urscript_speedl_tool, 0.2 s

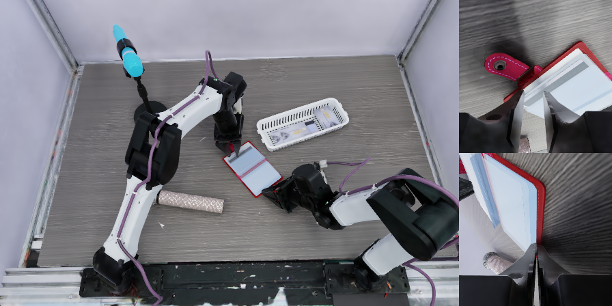R 86 947 407, -46 67 58, 41 74 -52, 0. L -11 941 535, 21 98 -2, 97 -21 -9, 23. Camera 960, -2 87 49, 100 2 0

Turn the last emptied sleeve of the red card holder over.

speedl(in_tool([0.000, 0.000, 0.000, 0.00, 0.00, 0.00]), a=5) # right
rq_move(255) # right
speedl(in_tool([0.000, -0.001, 0.002, -0.02, 0.04, 0.01]), a=5) # left
rq_move(190) # left
